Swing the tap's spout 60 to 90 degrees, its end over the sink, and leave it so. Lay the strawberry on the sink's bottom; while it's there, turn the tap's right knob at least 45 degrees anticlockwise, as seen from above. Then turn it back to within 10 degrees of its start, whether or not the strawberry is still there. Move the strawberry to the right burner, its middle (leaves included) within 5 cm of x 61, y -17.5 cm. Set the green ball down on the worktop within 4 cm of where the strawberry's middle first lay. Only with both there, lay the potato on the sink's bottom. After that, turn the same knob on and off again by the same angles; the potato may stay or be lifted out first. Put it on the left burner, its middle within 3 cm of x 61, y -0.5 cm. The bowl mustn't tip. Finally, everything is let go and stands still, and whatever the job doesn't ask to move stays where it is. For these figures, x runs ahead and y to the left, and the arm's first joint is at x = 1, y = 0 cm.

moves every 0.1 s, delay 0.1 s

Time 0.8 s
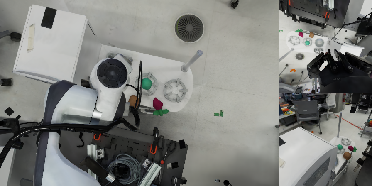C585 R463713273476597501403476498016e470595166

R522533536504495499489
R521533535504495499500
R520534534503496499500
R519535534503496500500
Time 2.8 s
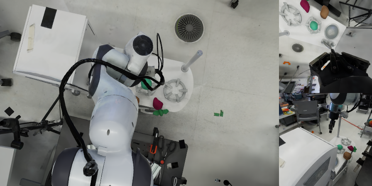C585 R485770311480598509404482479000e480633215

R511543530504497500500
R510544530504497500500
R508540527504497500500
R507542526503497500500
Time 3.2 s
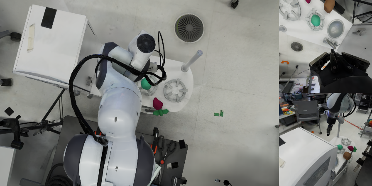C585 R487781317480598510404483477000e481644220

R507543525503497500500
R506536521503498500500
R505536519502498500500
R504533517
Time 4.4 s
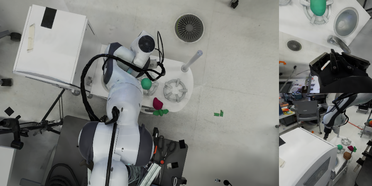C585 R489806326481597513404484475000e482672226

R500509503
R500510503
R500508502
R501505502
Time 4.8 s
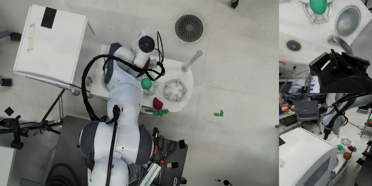C585 R488809327480597513405484475000e482675226

R501502501
hold
hold
hold
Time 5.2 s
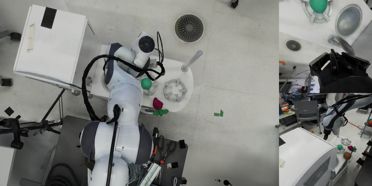C585 R489810327480597513405484475000e482677226

hold
hold
hold
hold
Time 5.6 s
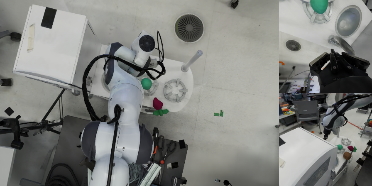C585 R489809327480597512405484474000e483677226

R500500491
R500499482
R499498472
R498495465
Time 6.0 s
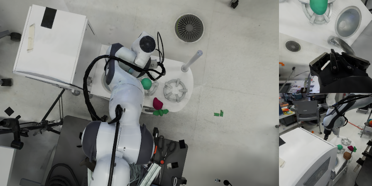C585 R489811326480597512405483475000e483676226

R493491461
R489488459
R483486459
R480486460
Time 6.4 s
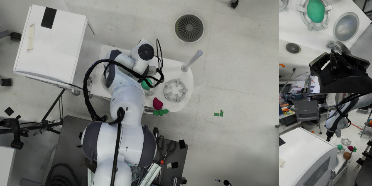C585 R487812318480597512405483475000e484671226

R476486463
R475487465
R475487470
R478488474
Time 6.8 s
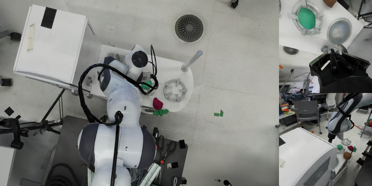C585 R479812311479597512405482475000e483664225

R483488479
R487489483
R490489486
R492490488
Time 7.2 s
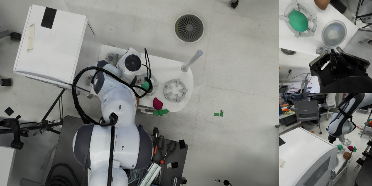C585 R473811307478597511405482474000e481661225

R493490490
R497491491
R497491491
R496491491
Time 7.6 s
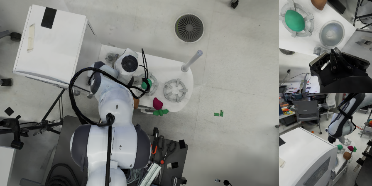C585 R470811306478597511406482473000e480661225

R495491491
R497491492
R499490492
R502490492
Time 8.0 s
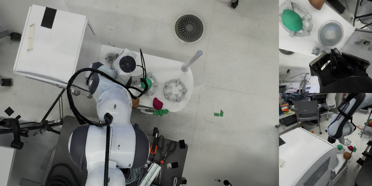C585 R468811306478597511406482473000e479660226

R503491492
R504491492
R504491492
R503492492
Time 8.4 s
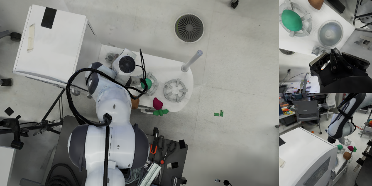C585 R468810306479597512405482474000e478659225

R503495492
R502498493
R502501496
R501502498
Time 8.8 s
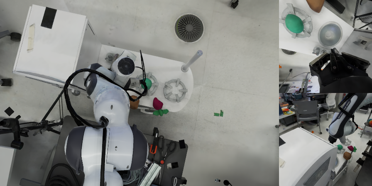C585 R468808304480597512405483475000e478657225

R501503501
R500502502
R500502503
R499502503
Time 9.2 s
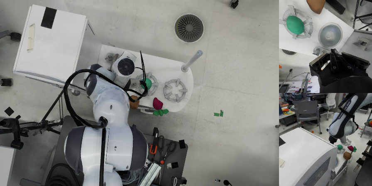C585 R469808303480597512405484474000e477656225

R499502503
R499502503
R499502503
R499502503
R499502502
R500502502
R500502501
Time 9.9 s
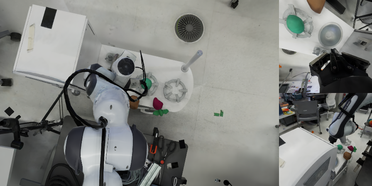C585 R469808304480597512405484474000e477656225

R500502501
R500502500
hold
hold
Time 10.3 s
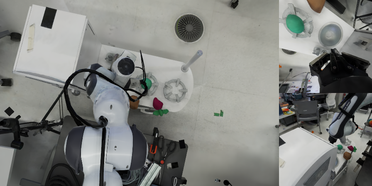C585 R469809304480597512405484474000e477657225

hold
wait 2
R510500493499499500500
R520500486498498499500
R532501478497497499540
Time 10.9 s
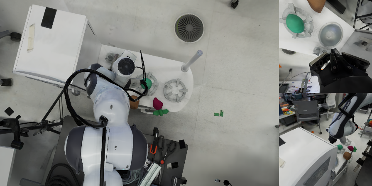C585 R469809304480597512405484474000e478657225

R539501470496497498540
R539500467495497498540
R538500464494496498540
R536499463494495498540
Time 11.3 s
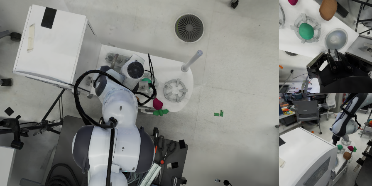C585 R481812298482598510405485472027e483657224

R534497464494495498538
R535497463494495498528
R536496462493495498518
R535496463493496498508
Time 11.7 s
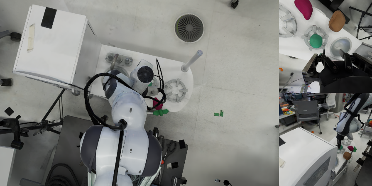C585 R492814290484599505406486470066e487657223

R535496463494496498500
R535497463494495498500
R534497463494495498500
R534497463494495498500
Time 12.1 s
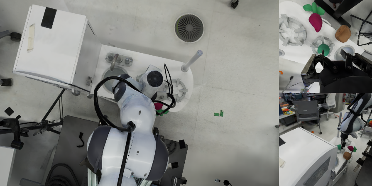C585 R503816281486599500406487467070e492657222

R535497463494495498500
R532497465494496498500
R531497467494496499500
R527497470495496499500
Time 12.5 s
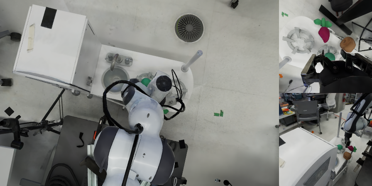C585 R514818273488599495407487465070e496657221

R523498473495496499500
R516497479496497499500
R512497482497498499500
R510498484497498499500
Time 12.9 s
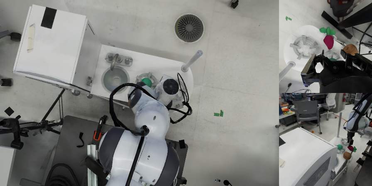C585 R522819267489599491408487463070e498657219

R510498484497498499500
R510498485497498499500
R509498486497498500500
R509499486497498500500
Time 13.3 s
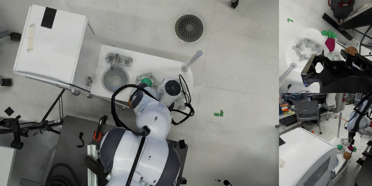C585 R525819264491599490408487462070e499657219

R509499487498498500500
R509499487498498499500
R507499489
R504499491
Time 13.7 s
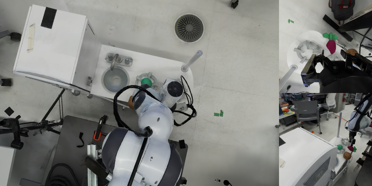C585 R527819262491599489409487462070e500657219

R501499492
R501498493
R501498493
R501498494
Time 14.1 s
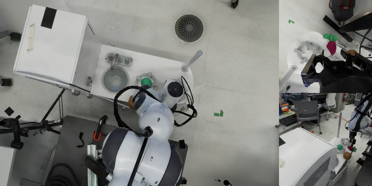C585 R528820261491599488409487461070e500657219

R501497496
R500497498
R500496500
R499496500
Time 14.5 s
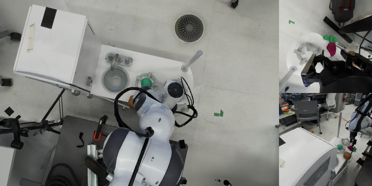C585 R528820260491599487409487460070e501657218

R499496501
R499497501
R499498500
hold
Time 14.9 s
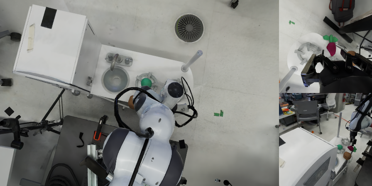C585 R528819260492599487409487461070e501656218

hold
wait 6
R499510500
R498519499
R497527498
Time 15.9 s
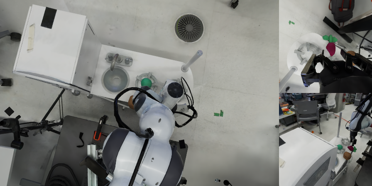C585 R527819260491599487409487461070e501657218

R498533498
R500534500
R502528503
R503525504
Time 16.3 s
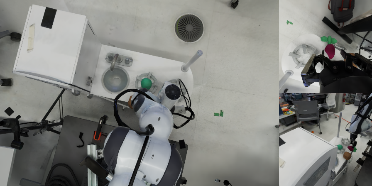C585 R526825258491599486409486461070e501660219

R503522505
R503520505
R503520504
R504518504
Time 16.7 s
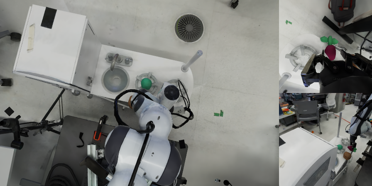C585 R525828257491599486409487460070e501664220

R503519504
R503519504
R503518504
R504515504
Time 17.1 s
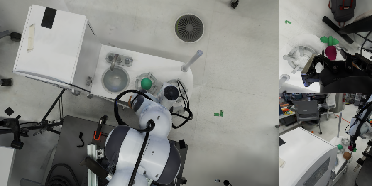C585 R525831257491599486409487460070e501666220

R504513504
R504511504
R504510504
R503510504501501500460
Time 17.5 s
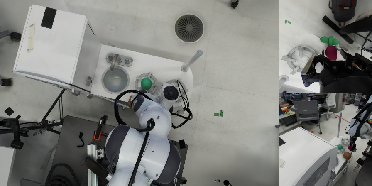C585 R525832257492599487409487460070e501667220

R503510503501500500460
R502508502500500500460
R501505501500500500460
R500501501500500500460
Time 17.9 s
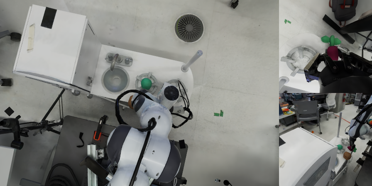C585 R526834258491599487409487461045e502669220

R500500500500500500460
R500500500500500501460
hold
hold
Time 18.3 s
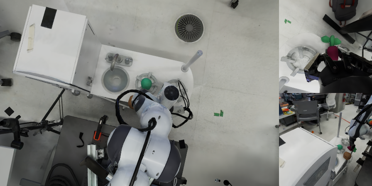C585 R526834258491599487409487461045e502670220

hold
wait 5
R499488499
R499475499
R498454500
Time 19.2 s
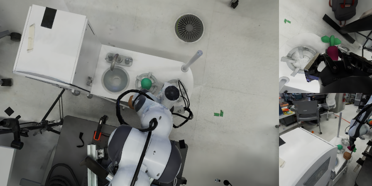C585 R526834259491599488409487461045e502669220

R496434499
R482427504499498501490
R467426509500496501490
R455444512500495501490
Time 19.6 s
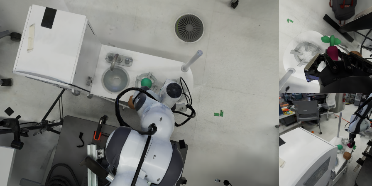C585 R526823263491599489409487460045e501661219

R449462512500495500490
R451478510499497500490
R454486511499497499490
R457489513500498499490
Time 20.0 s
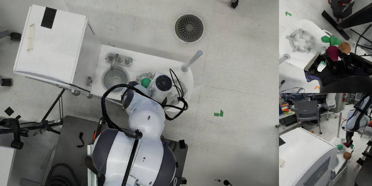C585 R510814270490599490413486454045e494652220

R460489515501498499490
R461491518502498499490
R462492521503498499490
R463493523504498499490
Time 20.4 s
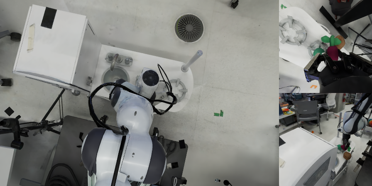C585 R497813275489599490415485450045e488652222

R463499524507498500490
R463505525509498500490
R464509524510499501490
R465515523512499501490
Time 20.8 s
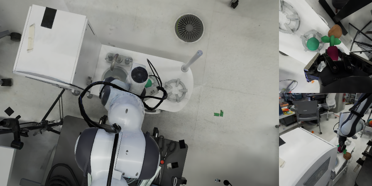C585 R487813282487599496417487446045e485653223

R465518524514499502490
R466519523514499503490
R468523522514498503490
R471526522514498503490
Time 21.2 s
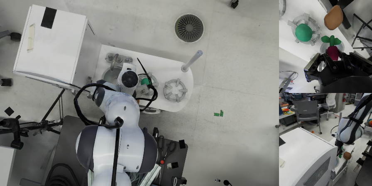C585 R475818288484598508418492443045e484660224

R476526520512498502490
R482533516510499502490
R486538513508499501490
R492531510506499500490
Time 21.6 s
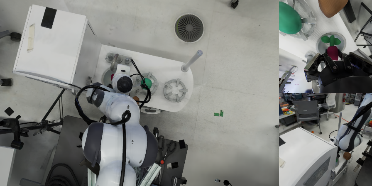C585 R466827293481597518419495441045e485670225

R496532508504500499490
R497530507503500499490
R499528506
R499526504
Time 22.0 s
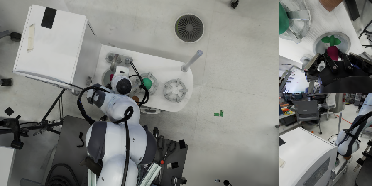C585 R465837294480596521419496441045e485681225

R499523503
R500520502
R503519499
R504518497
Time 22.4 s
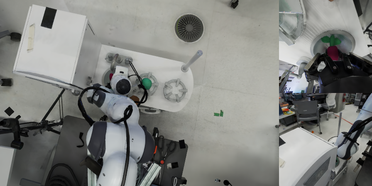C585 R463841296479595522419496442045e484687225

R506518495
R506519493
R507520492
R507518491499499498490
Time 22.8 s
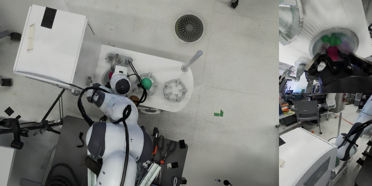C585 R462843298479595523419497442044e483690224

R508516489498499498490
R508513488498498498490
R507512487498498498490
R507511486498498498490
